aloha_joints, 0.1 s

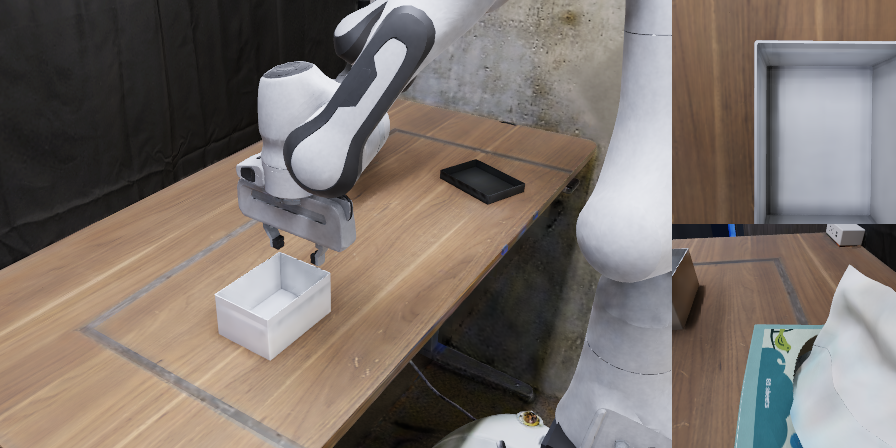R joints -6 43 19 -95 55 139 -70, 688 -36 138, 13 73 -67, 98 -18 0, 0. L joints -16 10 22 -140 -9 148 -30, 483 299 147, 0 -2 -100, 100 -4 0, 66. Camera -66 1006 701, 49 -72 -50, -83 -56 0
[-0.287, 0.169, 0.377, -2.441, -0.155, 2.590, -0.526, 0.84, -0.097, 0.745, 0.338, -1.667, 0.954, 2.431, -1.216, 0.00]

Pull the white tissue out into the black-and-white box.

[-0.310, 0.170, 0.357, -2.377, -0.168, 2.530, -0.545, 0.85, -0.097, 0.746, 0.338, -1.666, 0.954, 2.431, -1.216, 0.00]
